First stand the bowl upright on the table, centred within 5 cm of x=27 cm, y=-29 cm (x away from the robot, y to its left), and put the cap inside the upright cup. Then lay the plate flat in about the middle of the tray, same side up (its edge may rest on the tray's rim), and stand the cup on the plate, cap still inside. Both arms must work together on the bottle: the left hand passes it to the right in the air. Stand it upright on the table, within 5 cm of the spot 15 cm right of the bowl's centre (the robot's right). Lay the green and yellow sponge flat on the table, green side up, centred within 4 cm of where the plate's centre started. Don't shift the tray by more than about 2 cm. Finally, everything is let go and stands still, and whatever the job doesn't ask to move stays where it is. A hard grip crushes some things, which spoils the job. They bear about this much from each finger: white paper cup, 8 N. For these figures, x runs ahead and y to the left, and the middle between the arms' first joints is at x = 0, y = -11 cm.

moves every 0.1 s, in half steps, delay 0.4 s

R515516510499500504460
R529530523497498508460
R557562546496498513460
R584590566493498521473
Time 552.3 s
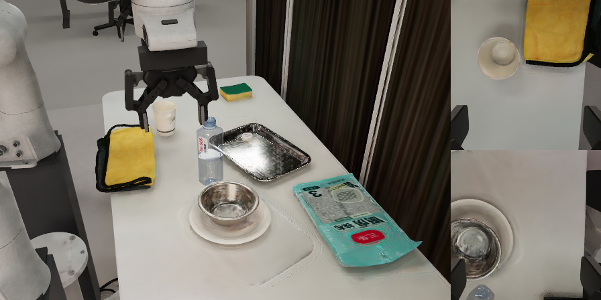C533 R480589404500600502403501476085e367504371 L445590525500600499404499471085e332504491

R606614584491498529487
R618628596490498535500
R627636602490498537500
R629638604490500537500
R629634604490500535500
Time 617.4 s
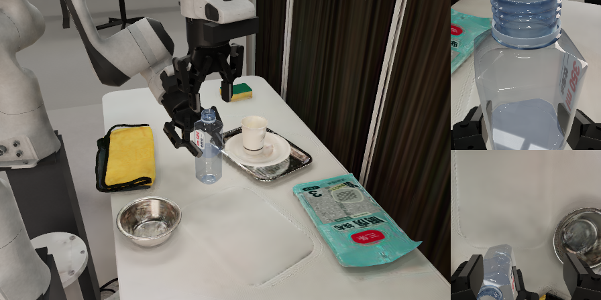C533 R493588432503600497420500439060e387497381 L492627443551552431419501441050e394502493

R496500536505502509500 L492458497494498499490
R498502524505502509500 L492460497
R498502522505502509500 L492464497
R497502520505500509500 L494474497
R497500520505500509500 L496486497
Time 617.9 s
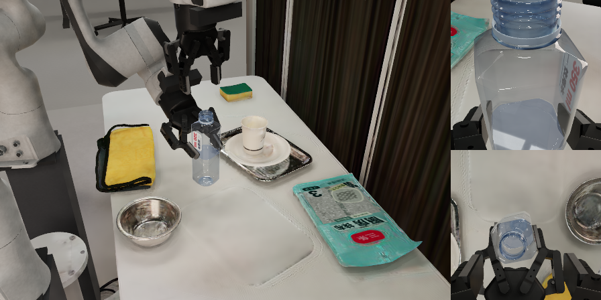C533 R490587442504600497421502439060e387497381 L492626443551552431420500440050e393501493

R497500518505500507500
R498500514503500507500 L500508500
R499500508 L502510500
L504510501
L504510499
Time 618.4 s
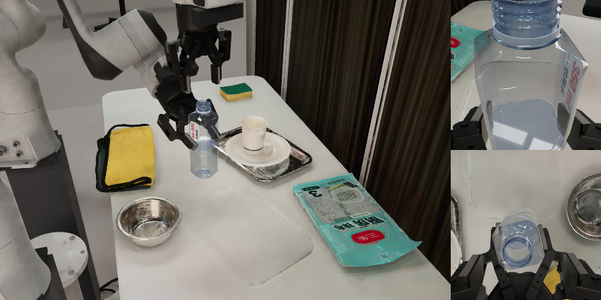C533 R489587443501600499420500440060e389497382 L490620443553549431420500439050e388499494

R501498496 L504508499
R499498496 L504508499
L504508499
L506506499
L506504499
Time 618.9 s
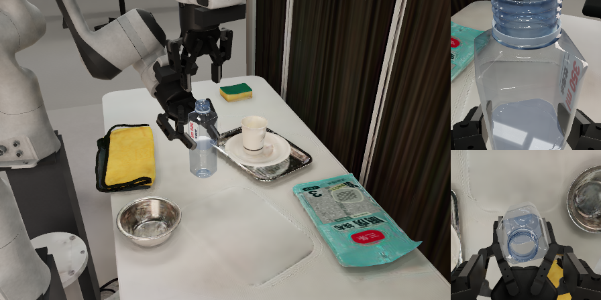C533 R490587445499600499420499440060e391496383 L490621443553549431420500439050e388499494

L508500499
L508498499
L506498499
hold
hold
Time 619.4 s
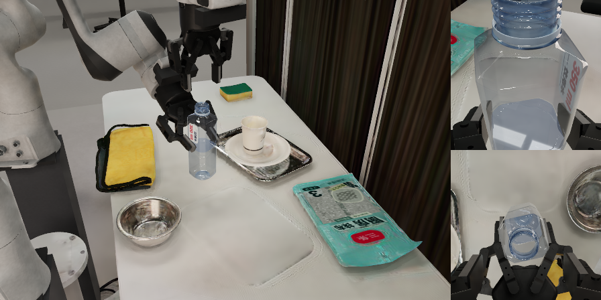C533 R490587445499600500420499440060e391496382 L490622443552550431420500440050e389500494

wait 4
R500516498
R503532496
R503550496
R506562499
R510566502
R512564504
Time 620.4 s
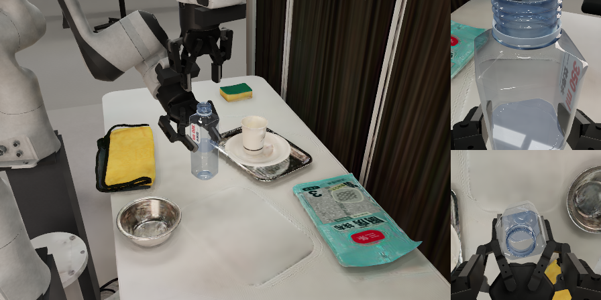C533 R489587444499600499420499440060e391496382 L491622443552550431420500440050e390500494

R513558508
R513552510
R512540512
R512528512
R512520512
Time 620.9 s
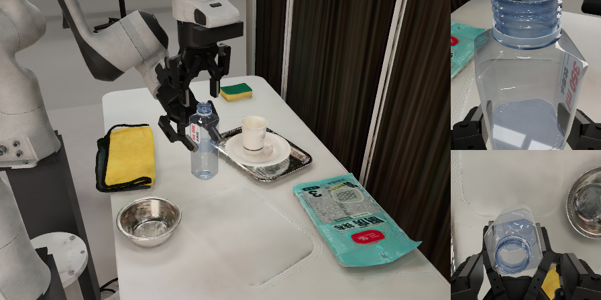C533 R489597443499600499420499440060e392496383 L491622443552550431420500440050e390500494

R512516512
R512516512
R512516512
R511516510
R507512507
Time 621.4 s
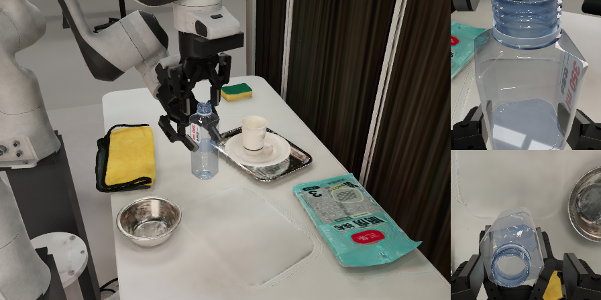C533 R489599443499600499420499440060e393496383 L491622443552550431420500440050e390500494

R505506505500500500460
R504500501500500498460
R504494501500500498460
R502492498500500498460
R500494498498500500471
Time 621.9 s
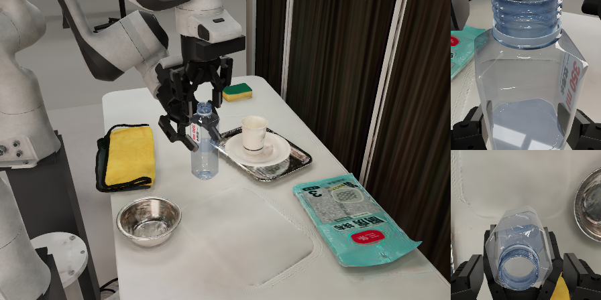C533 R490601444499600500420499440057e395496384 L491622443552550431420500440050e390500494

R501496496498500500474
R501496496498500500474
R501496496498500500474
R501496496
R501496496
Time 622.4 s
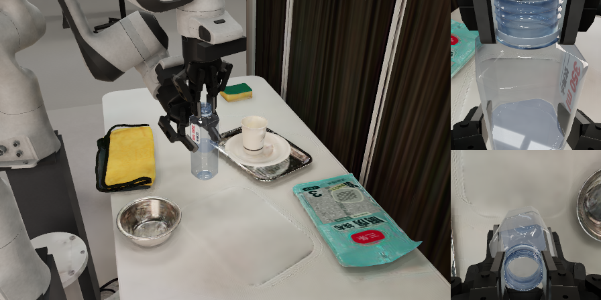C533 R490601445500600500420500439026e396496384 L491622443552550431420499440050e390500494

R501496496
R501496496
R501496496
R500496498
R500496498
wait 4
L498500502502498500535
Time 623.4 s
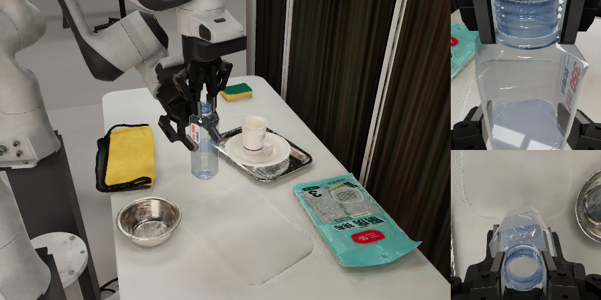C533 R490601444500600500421499439026e396496384 L491622443552550430420499440050e390500494

L498500502502498500535
L498500502502498500535
L500500502500498500526
L499502504500498500512
L499504504
L499504504
